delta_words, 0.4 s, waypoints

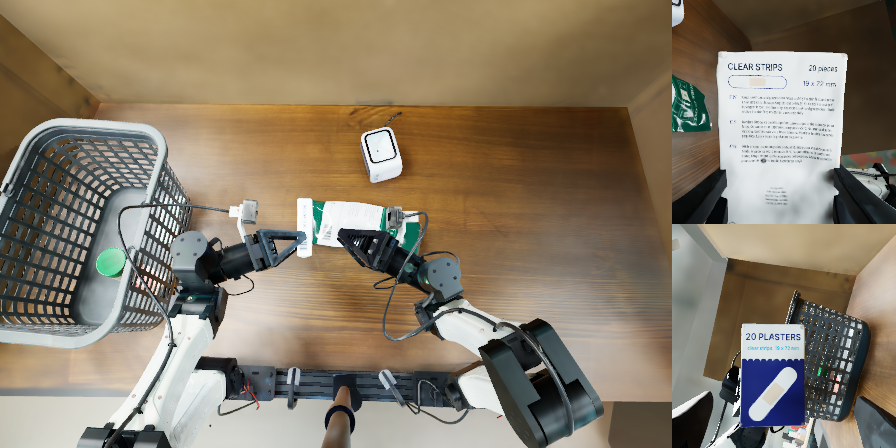R 9 662 220, -89 -14 44, -3 97 24, 98. L -78 647 211, 93 5 37, 15 -96 -25, 58. Camera 898, -1 94 35, 100 1 0

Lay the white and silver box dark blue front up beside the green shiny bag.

R left 8 up 5 away 1 tipnear 1 ccw 2 tipleft 2 close 1 L right 7 down 12 near 4 tipnear 2 tipright 1 close 6
